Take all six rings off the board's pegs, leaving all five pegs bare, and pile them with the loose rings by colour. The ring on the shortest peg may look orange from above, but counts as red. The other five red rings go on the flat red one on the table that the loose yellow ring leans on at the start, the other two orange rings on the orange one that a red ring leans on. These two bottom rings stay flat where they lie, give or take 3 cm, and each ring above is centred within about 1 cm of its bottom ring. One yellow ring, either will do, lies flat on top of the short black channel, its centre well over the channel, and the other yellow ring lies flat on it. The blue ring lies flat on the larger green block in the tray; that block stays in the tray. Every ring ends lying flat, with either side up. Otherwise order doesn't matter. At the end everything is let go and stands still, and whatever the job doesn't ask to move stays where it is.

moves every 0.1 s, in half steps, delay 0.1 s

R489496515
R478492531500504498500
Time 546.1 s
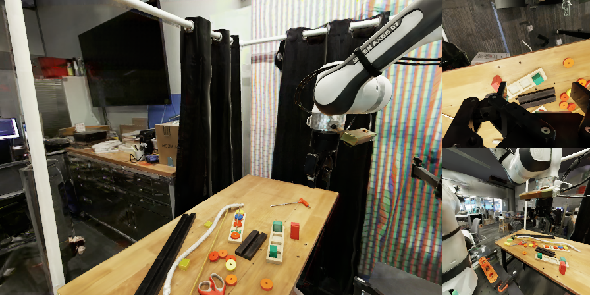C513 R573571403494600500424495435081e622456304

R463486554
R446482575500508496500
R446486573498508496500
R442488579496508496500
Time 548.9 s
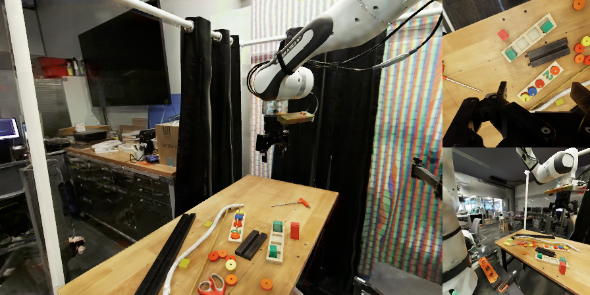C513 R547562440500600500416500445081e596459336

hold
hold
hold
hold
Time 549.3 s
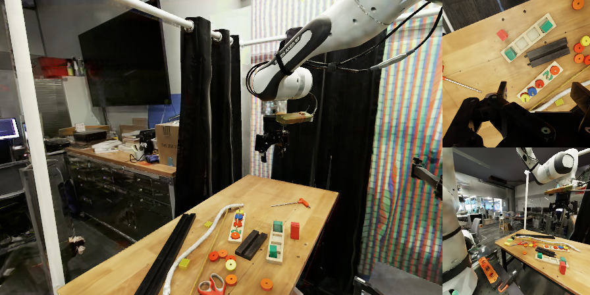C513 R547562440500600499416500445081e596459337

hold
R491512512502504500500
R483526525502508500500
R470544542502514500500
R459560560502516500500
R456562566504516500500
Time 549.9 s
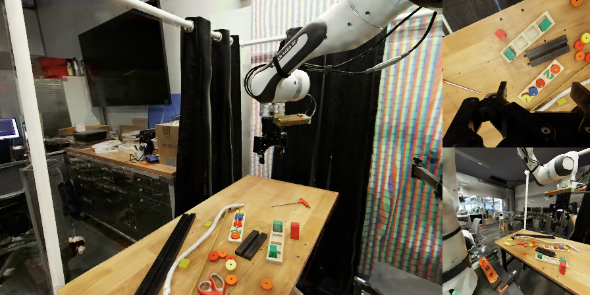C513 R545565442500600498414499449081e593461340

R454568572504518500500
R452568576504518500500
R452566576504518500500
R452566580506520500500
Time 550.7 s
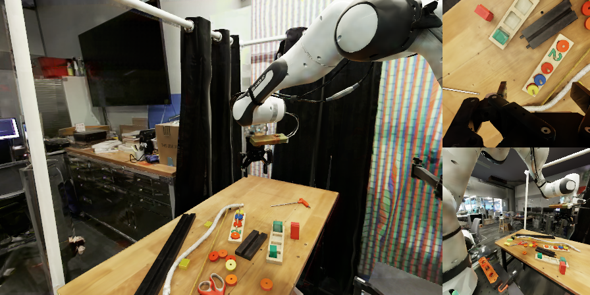C513 R532584457501600497406500467081e579475357

R454566580506520500500
R456570580506520500500
R458572578506520502500
R460572576504520502500
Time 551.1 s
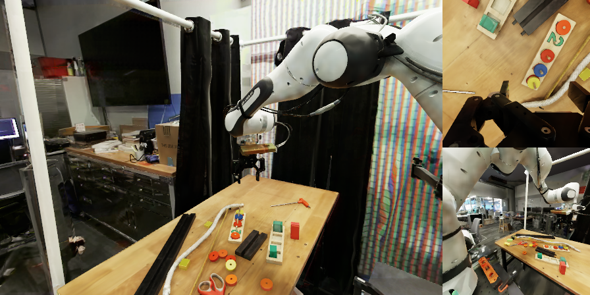C513 R526594466501600498403501477076e573485365

R464576574504520502500
R466580572504520500500
R468578566504520500500
R473584557502520500500
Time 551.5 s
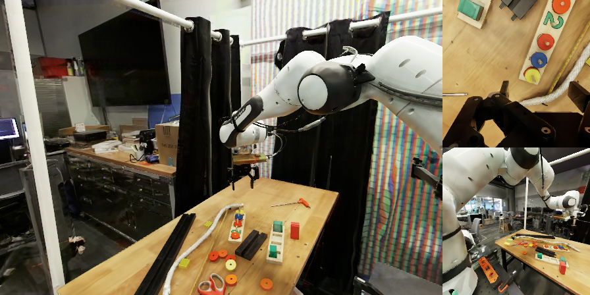C513 R520605473501600499401500487076e568497372

R477588551502520500500
R484586545502520502500
R490582538502514502500
R494572530502510502500
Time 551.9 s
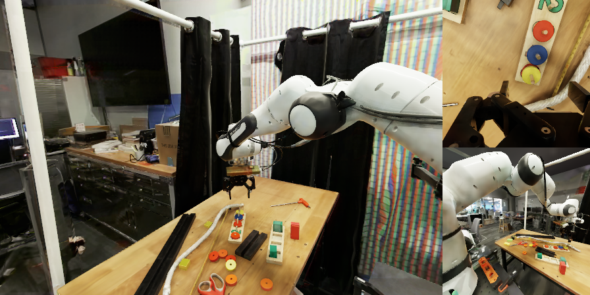C513 R517618478501600499400501497076e565510377

R497558526504506502500
R497546526504504502500
R497534526506502502500
R497528524506502504500
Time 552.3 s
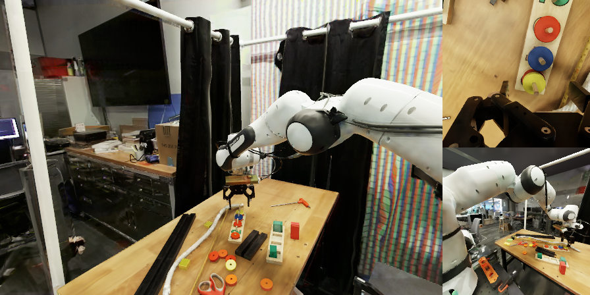C513 R517628478502600497400502500076e565518379

R497522524506502504500
R499520524506502504500
R499518524506502504500
R499518524506500504500
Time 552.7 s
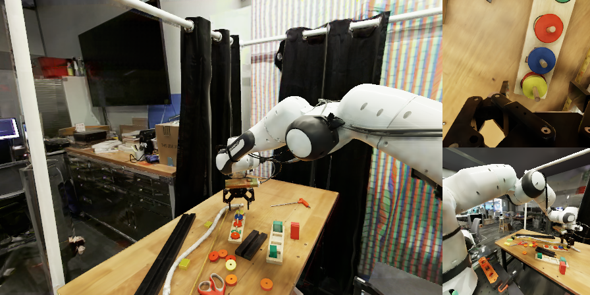C513 R517632478502600497400502500076e565522380

R499520522508500504500
R499514522508500504500
R499510522508500502500
R499504522506500502500
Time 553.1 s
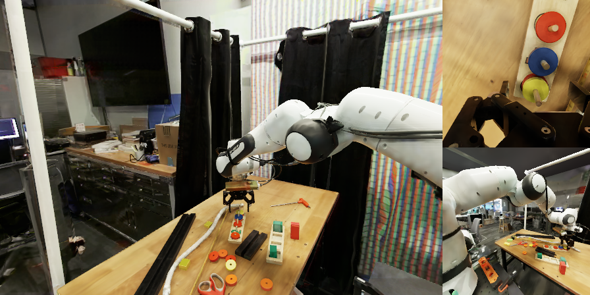C513 R516635478502600497400502500076e565524380

R499500522506500502500
R501498520506500502500
R503498520506502502500
R503500518
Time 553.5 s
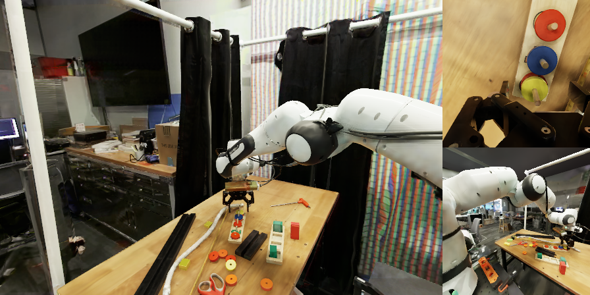C513 R516635479501600498400501500076e565524380

R501502512
R500502506
hold
hold
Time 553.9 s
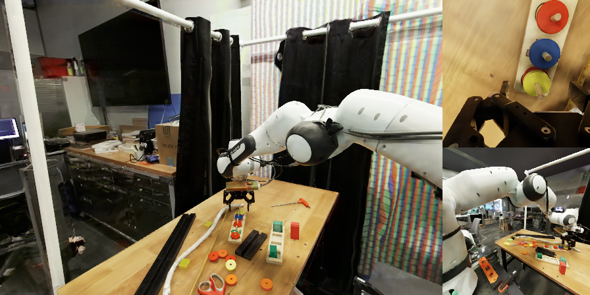C513 R517635481500600500400500501076e565525380

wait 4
R504500500
R508498500
R508500500500498500460
R506500498500498500460
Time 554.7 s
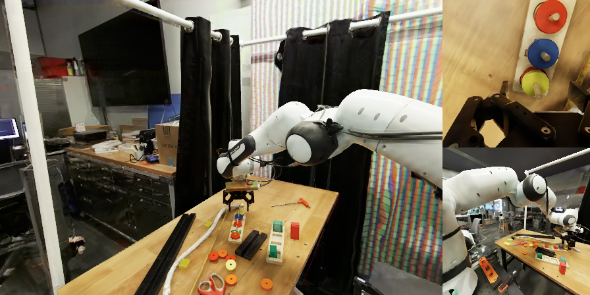C513 R516635481500600500400500501075e565525380

R506500498500498500460
R504500496500498500460
R504500496498498500466
R504500496498498500476
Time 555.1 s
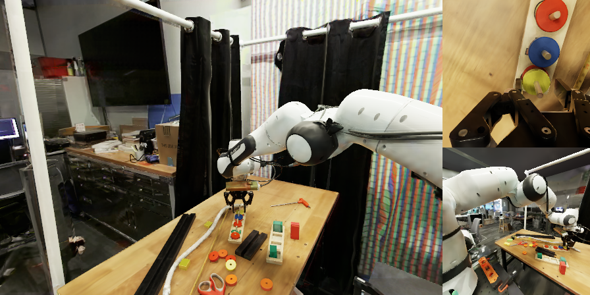C513 R516635482500600500400500501040e565525381

R504500496498498500484
R504500496498498500484
R511486485498498500484
R517470475
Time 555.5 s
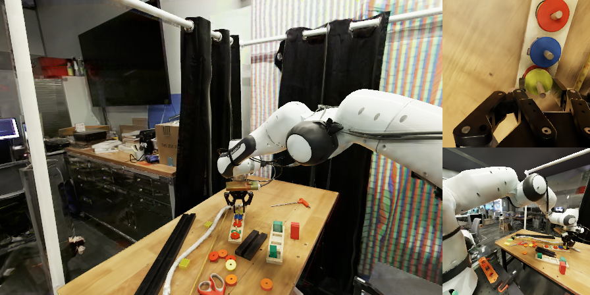C513 R517635482500600500400500501036e565524381

R517456475
R513442479
R507432482
R503430484
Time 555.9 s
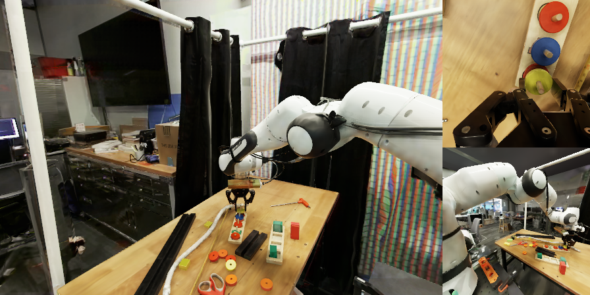C513 R518631481499600500400499500036e566520380

R504426470498498498490
R504424456498496496490
R508438426496492496490
R511454402496488496490
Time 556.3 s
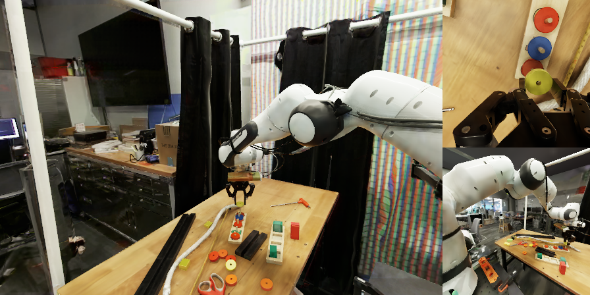C513 R518622479499600501400499499036e566512378

R515468405498490498490
R521480399500490498490
R528484393500490498490
R530484391500490498490
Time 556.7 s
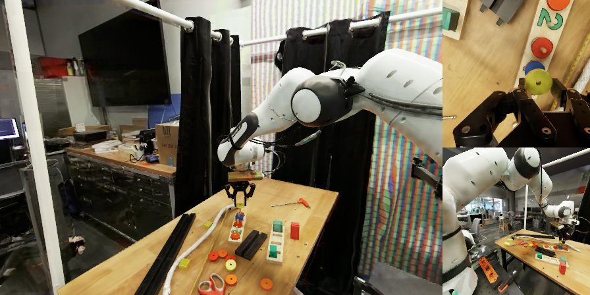C513 R518620468500600500400500494036e565501372

R530482387500490498490
R530478385500490500490
R530478387500490500490
R530488389502490500490
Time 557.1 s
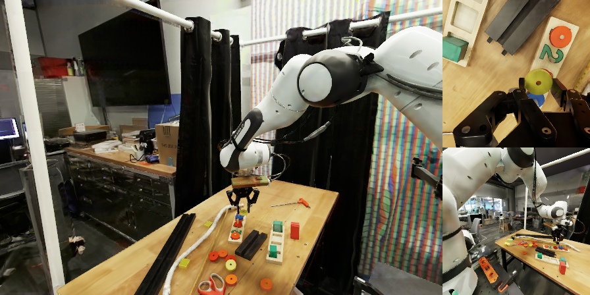C513 R520620454500600499401500488036e566491366

R530500393502490500490
R529508401502490500490
R526524421502490500490
R521530445502492500490
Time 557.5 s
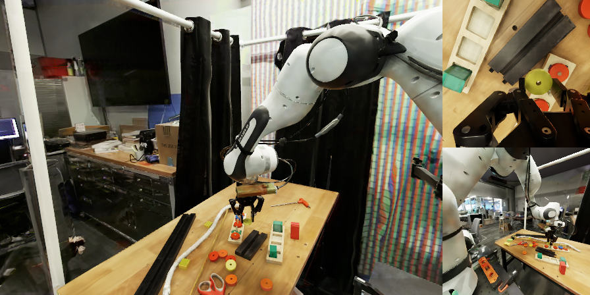C513 R522623439500600499402500482036e567484360

R518532465502494500490
R513530479
R511526489502496500490
R506524496
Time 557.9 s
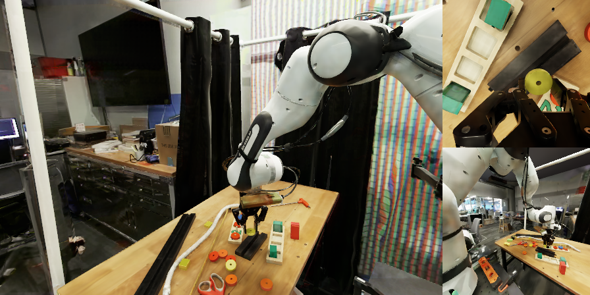C513 R524628432501600499402500478036e567483359

R504524504
R504524508
R503524510
R503524510
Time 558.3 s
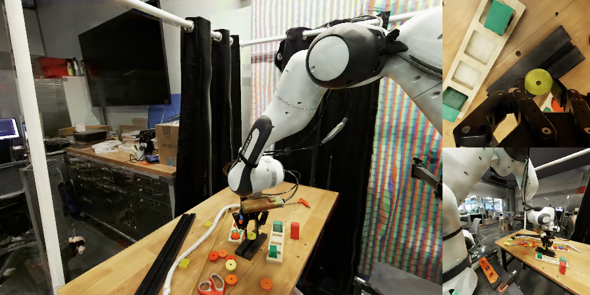C513 R525631431501600499403501476036e567485360

R501522512
R499518512
R499512514
R499506514
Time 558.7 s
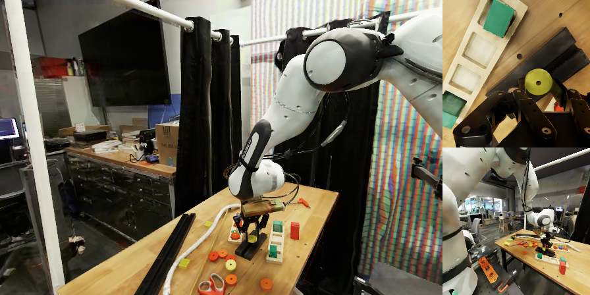C513 R525634431501600499403501476036e566486361

R497504516
R497502516
R497502516
R497502514
R497504510
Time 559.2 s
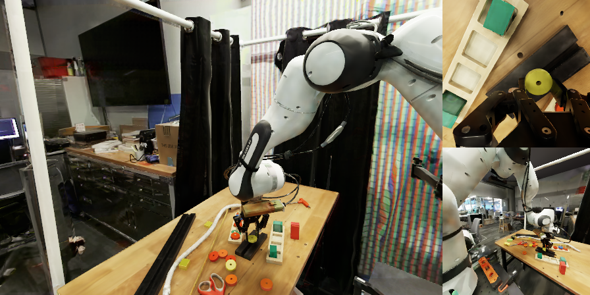C513 R525634432501600500403501477036e566486361

R498504506
R498504502
hold
hold
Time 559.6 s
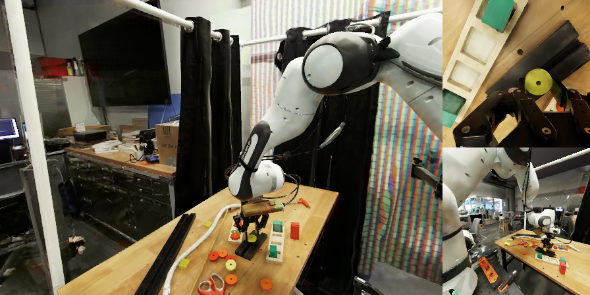C513 R525635433500600500403500477036e566487362

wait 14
R500504504
R498508508
R498510508
R498512508
R498512508
R500512508
R498512508500498500522
R498510508500498500522
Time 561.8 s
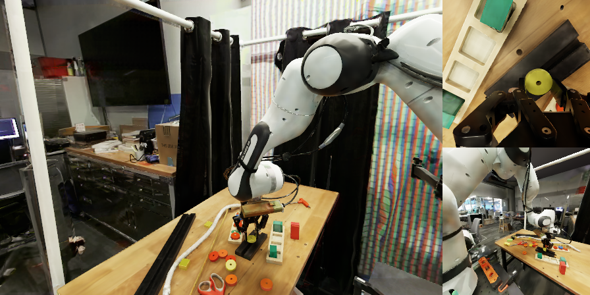C513 R525635433500600500403500477036e565488362

R500510508500500500522
R500506506500500500514
R504484498500500500505
R506462492
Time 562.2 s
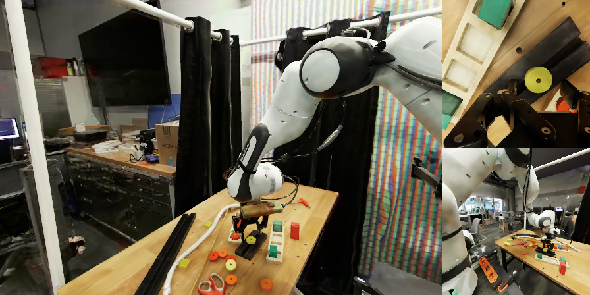C513 R524636433500600500403500477058e565489362

R490446471500496496500
R473434450502494492500
R473438442500494492500
R470450422499496488500
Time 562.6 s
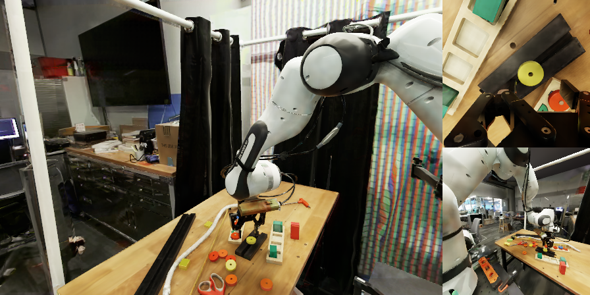C513 R520633433500600502403500475058e564487360

R475464411499496486500
R481472413499498486500
R479478407499498484500
R479480405501498484500
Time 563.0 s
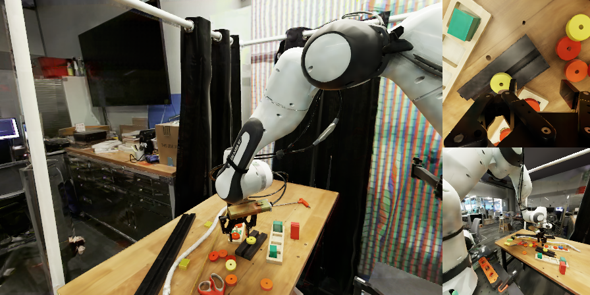C513 R512630423503600503404504471058e560485353

R481480411501498484500
R486486419501498486500
R494492430501498486500
R503496442501500486500
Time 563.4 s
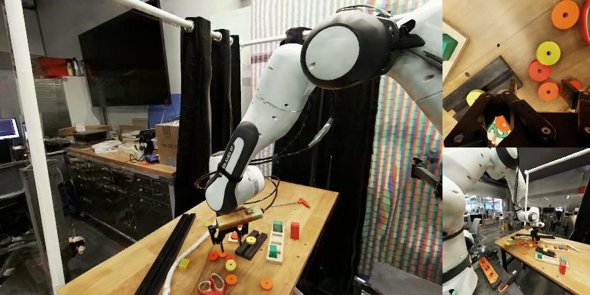C513 R504630412507600504405508468058e556484347

R508498454501500488500
R510498462501500488500
R515504475501502490500
R519508481501502490500
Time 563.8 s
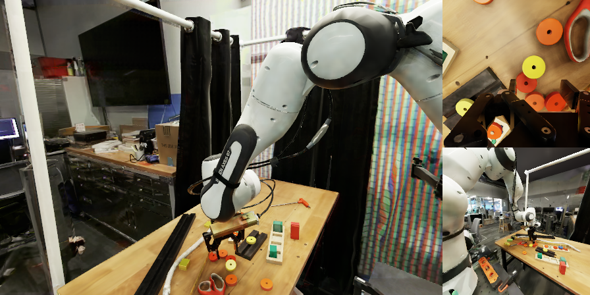C513 R501631406509600504406510467058e554484344

R521512487501502490500
R521514489501502490500
R517514491500502492500
R512512493502502492500
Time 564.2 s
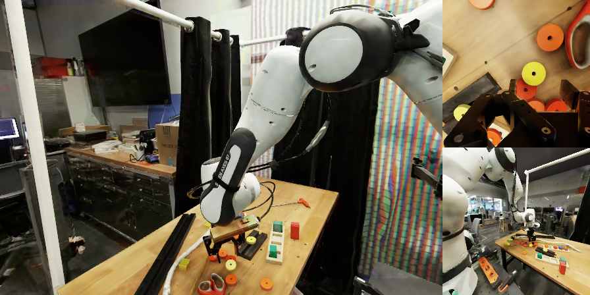C513 R502634405511599504407511466058e553485344

R508506494502502494500
R506500496502502494500
R506498498502502494500
R506496498502502494500
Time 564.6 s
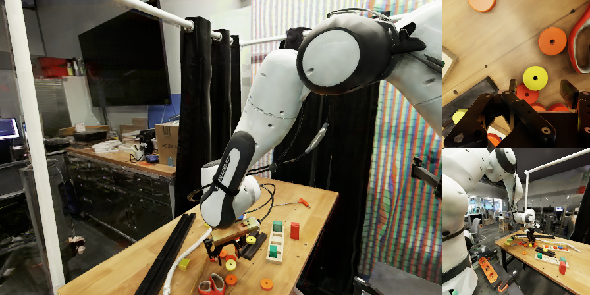C513 R503635404512599503407512466058e553486345

R506496496502502494500
R506496496
R506496496
R508496496
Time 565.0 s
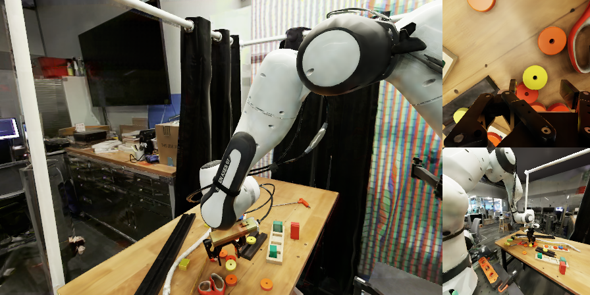C513 R503635404513599505407514467058e552486344

R506496498
R504496500
R502496500
hold
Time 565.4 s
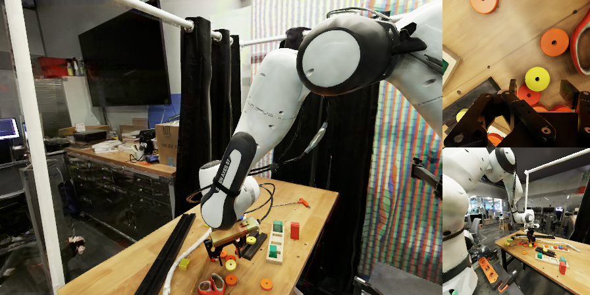C513 R504635404514599505407515467058e552486344

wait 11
R500512498
R502526498500500502500
R502532496
R504536496
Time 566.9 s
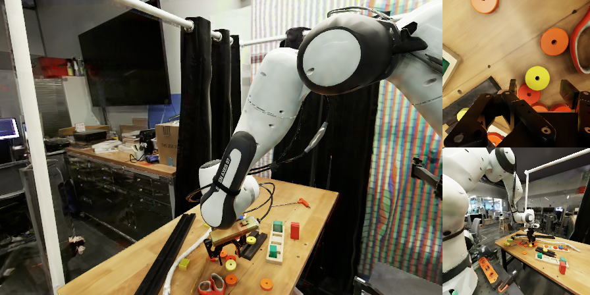C513 R504635404514599504407515467058e552486344

R500532498
R498528500
R494522502
R492520504502500506500
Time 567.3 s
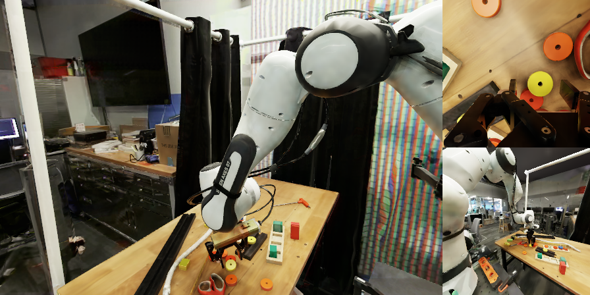C513 R505637403516599504407516467058e552487344

R492520504502500506500
R492520504502500506500
R494518504502500504462
R498514502500500504462
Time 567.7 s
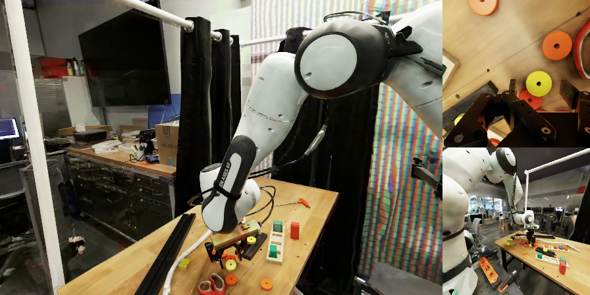C513 R504638403514599505407515467056e552487345

R498508502500500502465
R498502500500500502475
R498498500500500502484
R498498500498500502484
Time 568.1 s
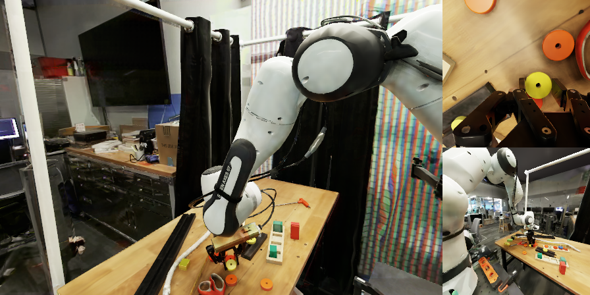C513 R504639404513599505407514467036e551488345

R504482496498500500484
R510464493
R519438511488500499490
R532416530478500499490
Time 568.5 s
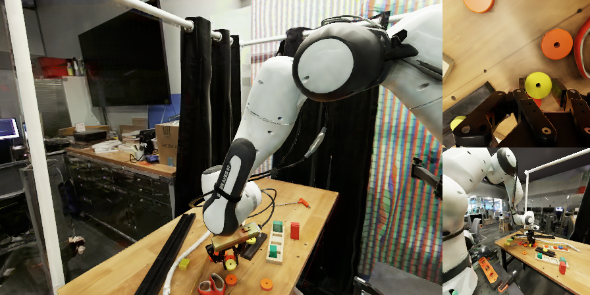C513 R504639404512599504406513467036e552488346

R547420551472502498490
R554432569470502500490
R550452567472502500490
R549474563472500498490
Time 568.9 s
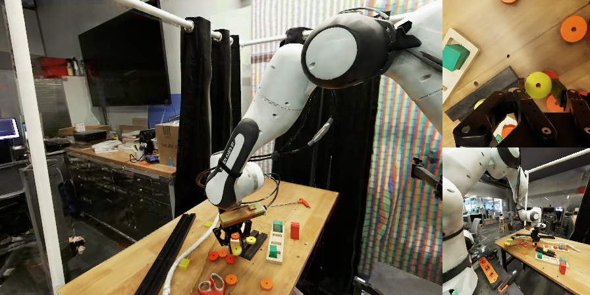C513 R511630413511599493406509467036e559484351

R547486561470500498490
R539494556472500496490
R533502556474500497490
R527508552478500497490
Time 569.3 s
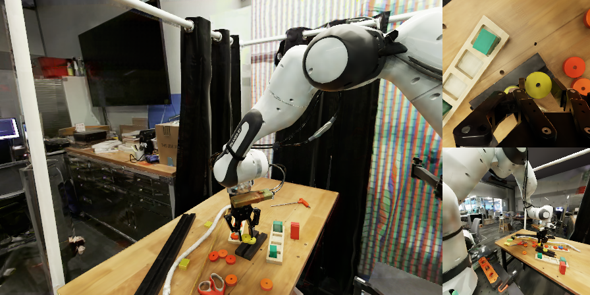C513 R520627422511598481406504467036e564486359

R520510543480500497490
R514508535482500497490
R510506529484500497490
R503502518488498497490
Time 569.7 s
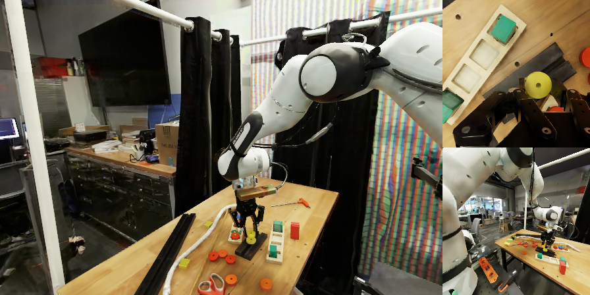C513 R524628429510596473406501467036e566491365

R499504512492498498490
R498508506492500496490
R498510502492500496490
R500512502492500496490
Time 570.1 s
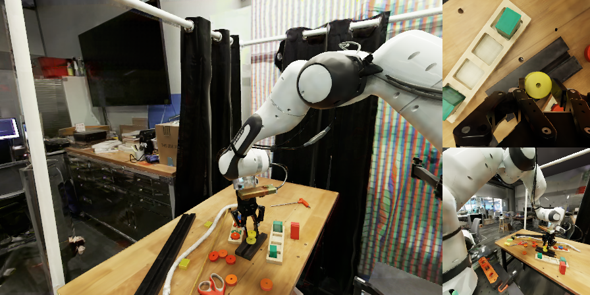C513 R525630431510595471406500467036e566494368

R502514504494500496490
R502510504494500498490
R500504502494500498490
hold
